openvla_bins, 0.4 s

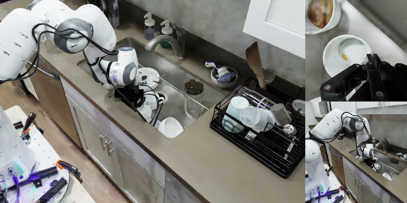R -92 47 1363, 7 81 59, -99 -2 13, 7. Camera 887, -1 -70 -72

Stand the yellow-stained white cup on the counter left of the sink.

125 114 111 128 127 128 0
